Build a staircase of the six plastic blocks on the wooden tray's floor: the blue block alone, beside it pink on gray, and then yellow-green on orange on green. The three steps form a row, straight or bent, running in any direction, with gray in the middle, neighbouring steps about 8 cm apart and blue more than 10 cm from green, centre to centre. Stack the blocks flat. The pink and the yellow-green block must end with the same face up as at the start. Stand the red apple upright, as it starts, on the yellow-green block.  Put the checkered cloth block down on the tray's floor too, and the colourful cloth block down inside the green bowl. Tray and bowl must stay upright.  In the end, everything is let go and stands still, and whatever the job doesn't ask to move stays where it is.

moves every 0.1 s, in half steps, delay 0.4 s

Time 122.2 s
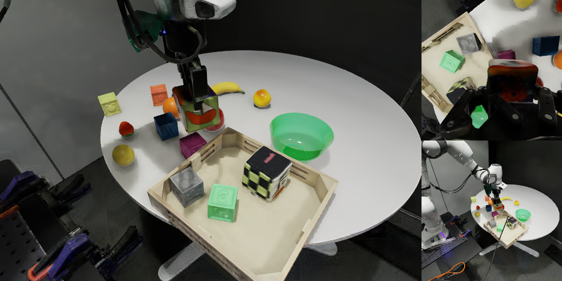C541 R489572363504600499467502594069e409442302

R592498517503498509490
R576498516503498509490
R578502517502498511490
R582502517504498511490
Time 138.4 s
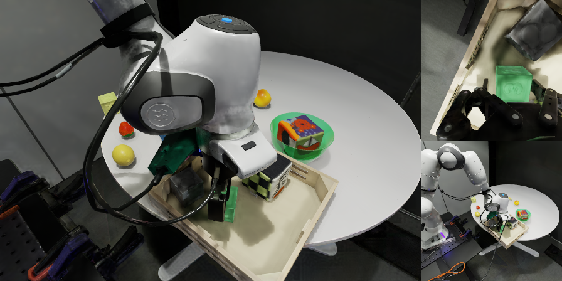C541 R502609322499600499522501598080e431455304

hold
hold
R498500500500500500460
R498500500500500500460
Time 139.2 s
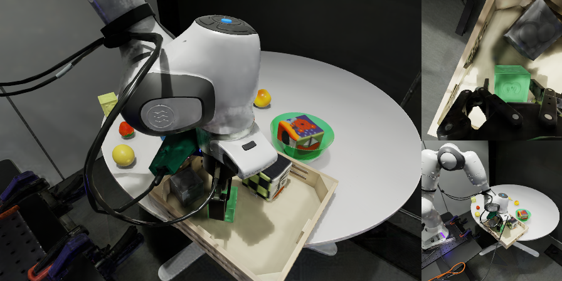C541 R502609323500600500522500598072e431455304

R498500500500500500460
R498500500500500500460
hold
hold
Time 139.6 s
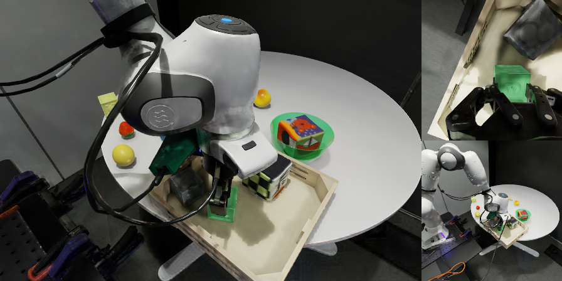C541 R503609323500600500522500598048e431455304

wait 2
R498472500
R498444500
R498400500
R492360497
R485352508497488504490
R479358519497476504490
R473394532495464503490
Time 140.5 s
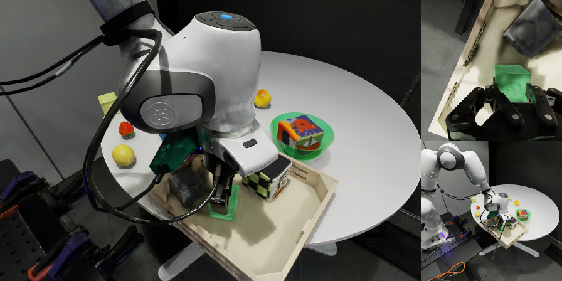C541 R503607323501600500522499598048e430454303

R471430542493454503490
R472462548493448503490
R475480553493444503490
R482492550493446503490
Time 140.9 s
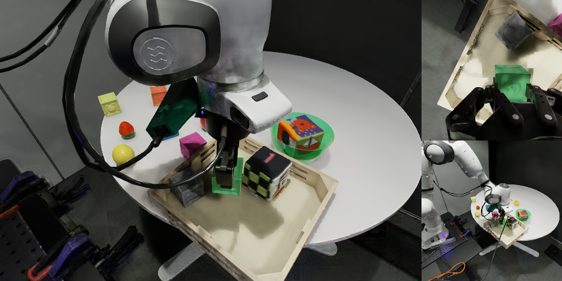C541 R505589327501600503515497599048e421447299

R489496541491452503490
R497498534491460503490
R501498518491472503490
R504506511491480503490
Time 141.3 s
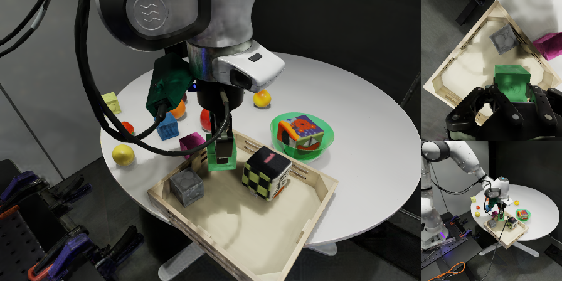C541 R501583336501600503490497599048e416444298

R505510505491484503490
R505512505493486503490
R507514507493486503490
R509514508494488501490
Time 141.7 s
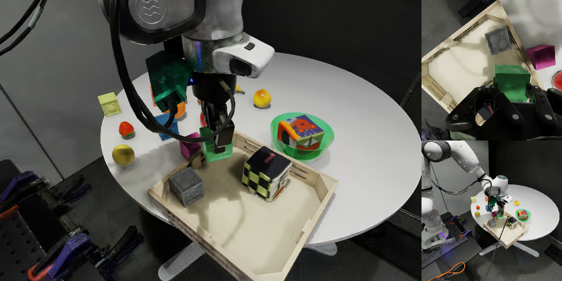C541 R499583342501600503472497596048e416444300

R511514508494488501490
R511510506494490501490
R512506504494492499490
R514502502494494499490
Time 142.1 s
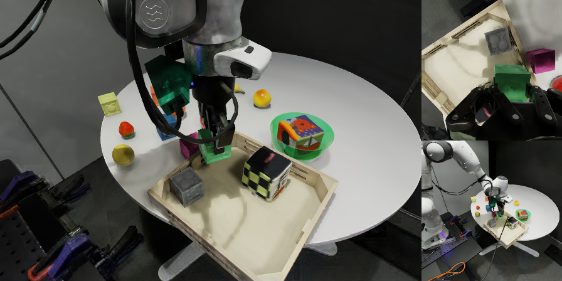C541 R499586343500600503466498594048e417445301

R512498500494496499490
R514496498
R512496498
R512496498
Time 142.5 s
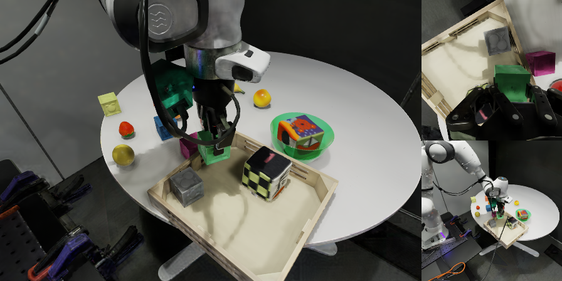C541 R498588344499600502463498593048e419446302

R509498497
R505500497
R501500496
R499498496
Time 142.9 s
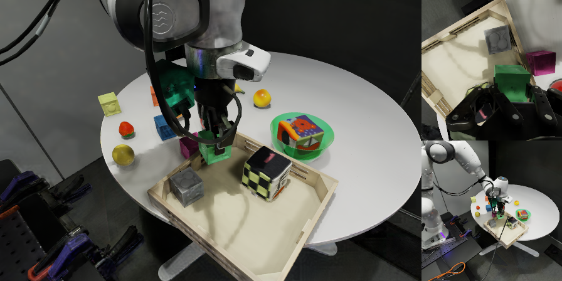C541 R499587345500600502461498592048e419446302

R499498496
hold
hold
hold
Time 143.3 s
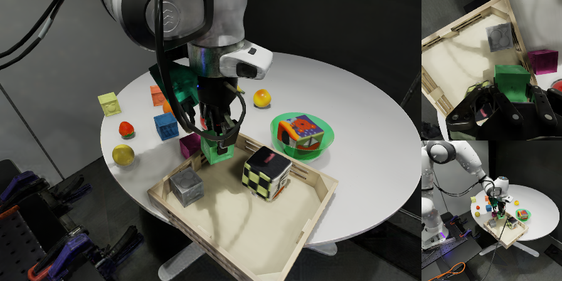C541 R500587345500600500461500592048e420447303

hold
hold
R500518502
R500538500
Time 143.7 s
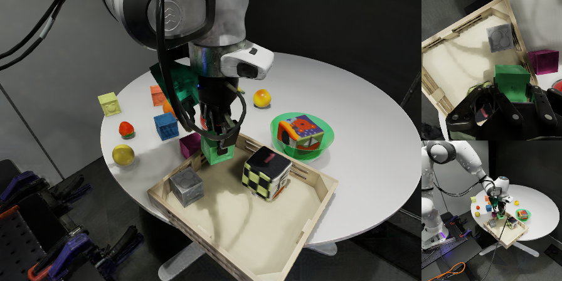C541 R500587344500600500461500592048e420447303

R500560500
R504576503
R509564506
R511560508
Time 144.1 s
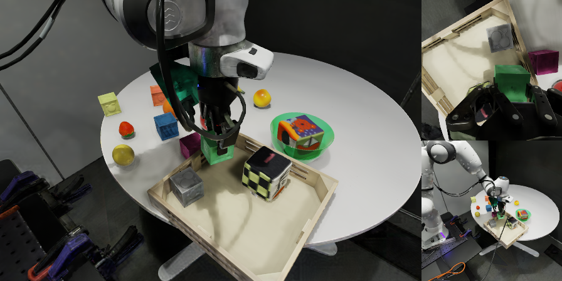C541 R500588344499600499461500592048e420447303

R513552510505500495490
R512546512505500495490
R510540512505500495490
R510534512507500497490
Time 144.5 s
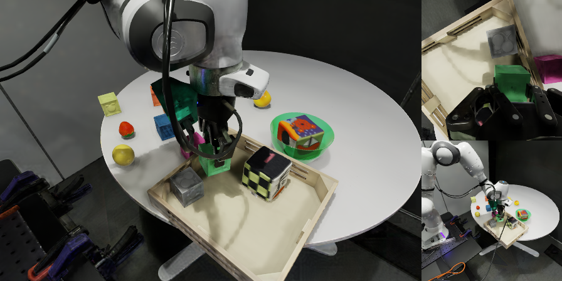C541 R498596343498600498461501592048e424451305

R510530512507500497490
R510526512507500497490
R510526512507500495490
R508526511507502495490
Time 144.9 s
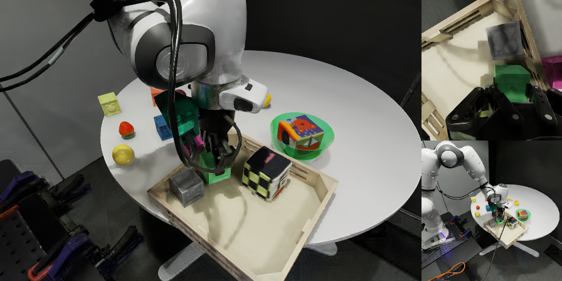C541 R499603343498600497461502592048e427454308

R508524511507502497490
R506518511507502497490
R508512513507502497490
R508508513507502495490
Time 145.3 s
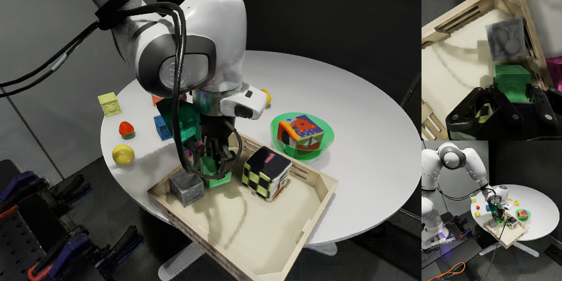C541 R499606343498600497461502592048e429456309

R508506513507502495490
R506506513507502497490
R504506511507502497490
R502506511507502497490
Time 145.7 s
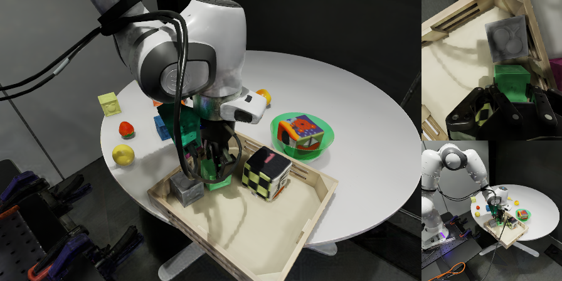C541 R499608343498600497461502592048e430457309

R501504508
hold
hold
R499498496
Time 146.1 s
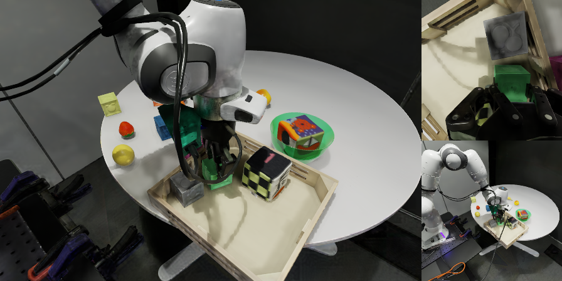C541 R500608344499600498461502592048e430457310

R497498495
R496498497
R496498499
R496498499
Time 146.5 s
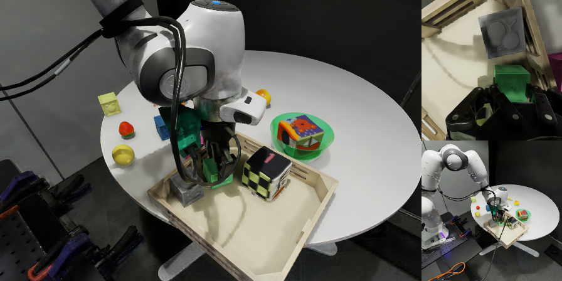C541 R500609345500600500463500593048e431458310

R496498499
R496498499
R496496499
R496498499
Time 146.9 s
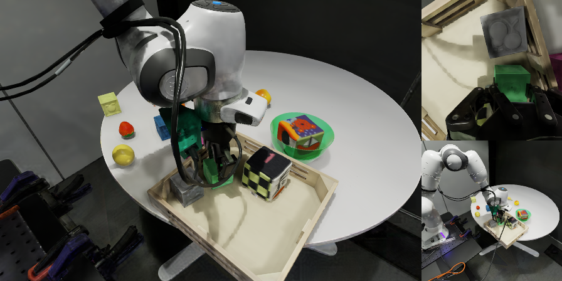C541 R501609344500600500462500592048e431458309

R496498499
R496498499
hold
hold
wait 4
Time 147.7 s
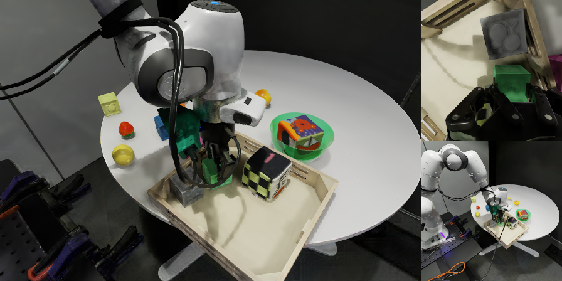C541 R500609344500600500462500592048e431457309

R502498500500500500531
R502498500500500500531
R502498500500500500531
R502498500500500502524
R500500500500500502515
R500502498500500502506
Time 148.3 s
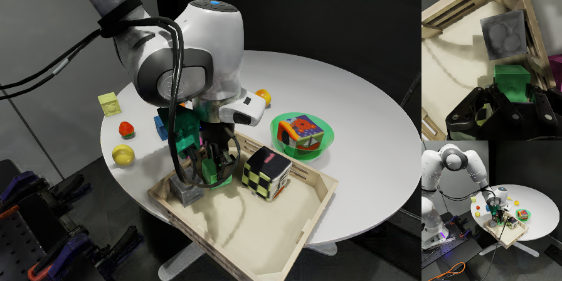C541 R500609344500600500462500592052e431457309

hold
hold
hold
hold
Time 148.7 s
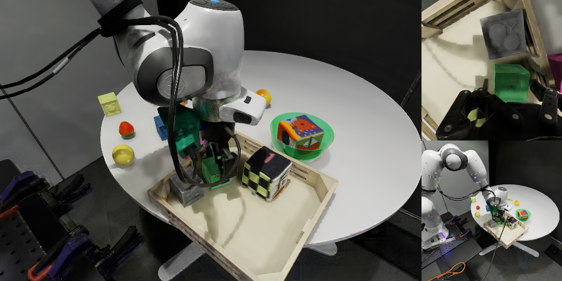C541 R500608344500600500462500592080e431457309

hold
hold
hold
hold
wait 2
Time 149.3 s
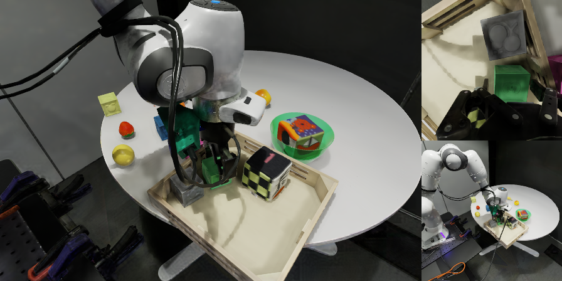C541 R500608344500600500462500592079e431457309

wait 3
R500478502
R500452500
R492418511
R481388519500498498500
R462394536
R441412551498496498500
R428438555
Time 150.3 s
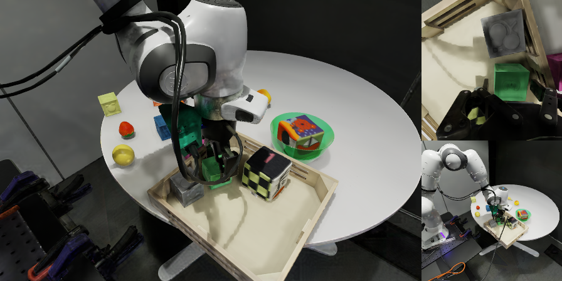C541 R500606345499600500462499592079e430456308

R422460558
R422472556496498497500
R427478553
R429482553494498497500
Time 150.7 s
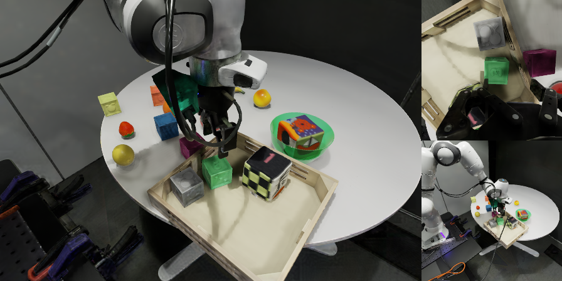C541 R498593351499600502460498591079e422450306

R431484554494498497500
R433484554495498495500
R432488556495498495500
R432492556495498495500
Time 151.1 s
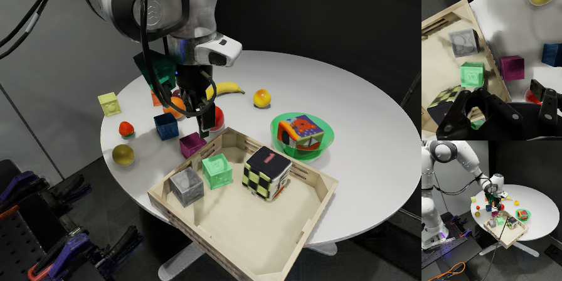C541 R487589363498600502458497591079e417447308

R435496554495498495500
R441500551497500495500
R450504545497500495500
R462508536497500495500
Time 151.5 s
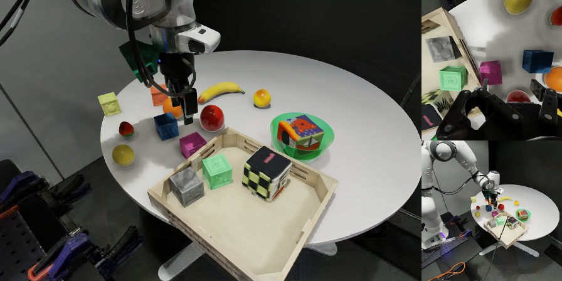C541 R478588374498600502456497590079e414447310

R471510530495500495500
R480512523495500495500
R489516518497500495500
R494518515497502495500
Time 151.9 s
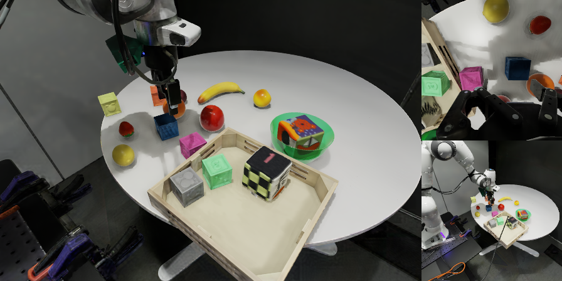C541 R468588383497600502454497589079e411447313

R496518512497502493500
R498520514497502493500
R497520516497500493500
R497520516499500494500
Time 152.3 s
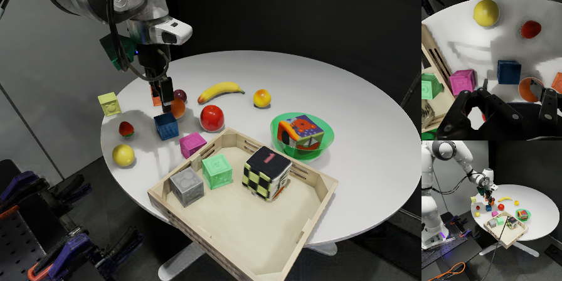C541 R464589386497600501453498588079e410447315

R500516514499502494500
R504512511499502492500
R507508509499502492500
R507506507499502492500
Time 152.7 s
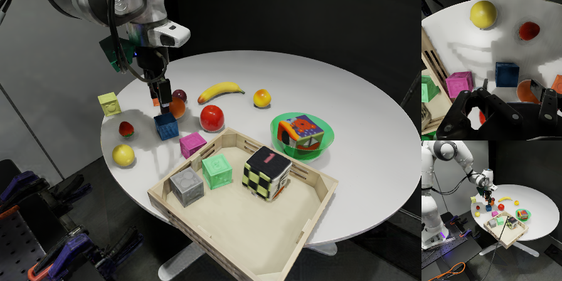C541 R462591388497600500453498588079e411448316

R507506507501502492500
R507506505501502492500
R507506505501502494500
R504506501
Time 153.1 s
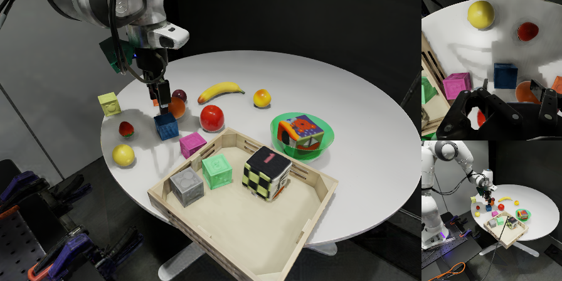C541 R461592388496600500453499588079e411449317

R504504499
R505502497
R503500496
hold
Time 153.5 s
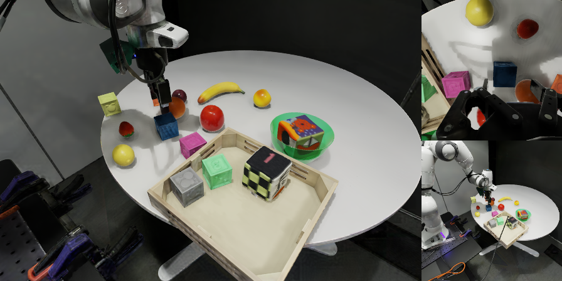C541 R462592389499600500454499589079e411449318

hold
hold
hold
hold
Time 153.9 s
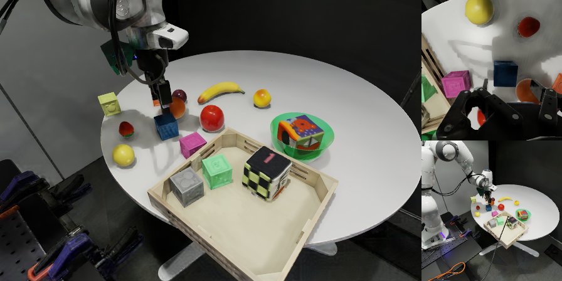C541 R462593389500600500454500589079e411450318

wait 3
R498520498
R500542500
R500558500
R502564502
R501560504
R503548505
R505538507
R509530509
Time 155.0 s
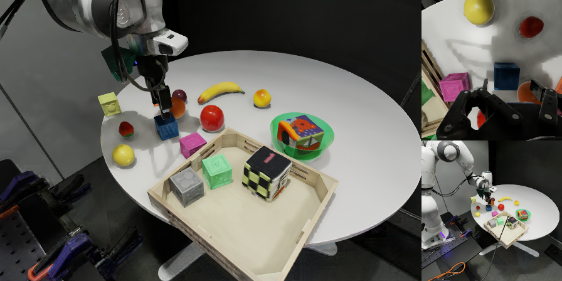C541 R462597389500600500454500589079e413451320

R509526509
R510524512
R508524511
R508524511
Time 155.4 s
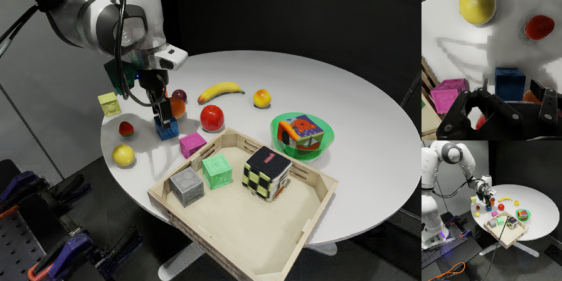C541 R461604388499600500454500589079e415455323

R508520511
R509514509
R509510509
R509506509
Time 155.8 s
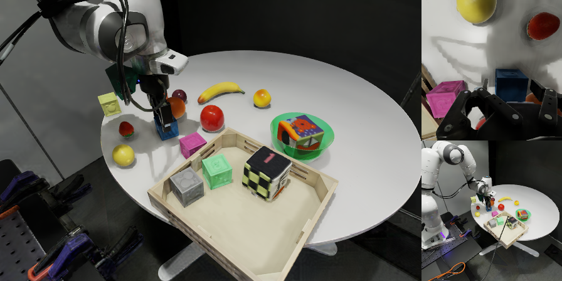C541 R461607388499600500454500589079e416456324

R509504509
R509504509
R507506509
R505506505
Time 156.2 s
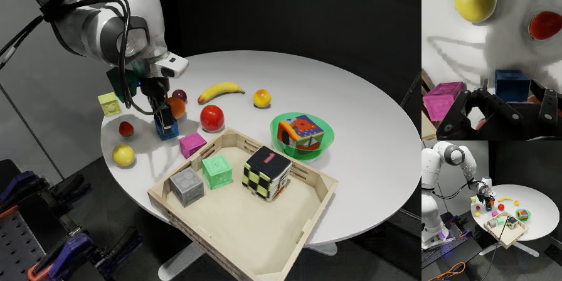C541 R461609388499600500454500589079e417457325

R502504502
hold
hold
hold
